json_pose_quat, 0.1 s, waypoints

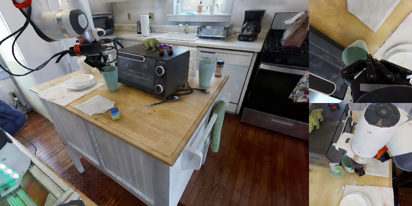R 536 119 119, 24 1 -97, -48 87 -11, 3. Camera 12 -551 413, 71 46 -54, 52 -85 -4
{"arm": {"position": [0.536, 0.119, 0.119], "rotation": [0.116, -0.255, 0.960, -0.027], "gripper": 0.003}}

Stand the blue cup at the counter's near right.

{"arm": {"position": [0.519, 0.054, 0.149], "rotation": [0.113, -0.186, 0.975, -0.040], "gripper": 0.000}}
